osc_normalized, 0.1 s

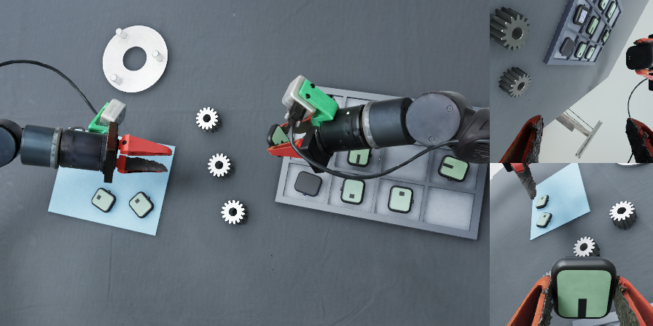R 439 -124 151, 2 88 -47, 82 -29 -50, 37. L 415 69 153, -6 -88 -48, 33 -47 82, 55. Camera 298 -215 852, 15 21 -97, 0 -98 -21

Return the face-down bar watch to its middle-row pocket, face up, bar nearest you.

[-0.007, -0.115, -0.032, -0.174, 0.147, -0.128, 0.47, -0.033, 0.062, -0.036, 0.176, 0.055, 0.026, -0.17]
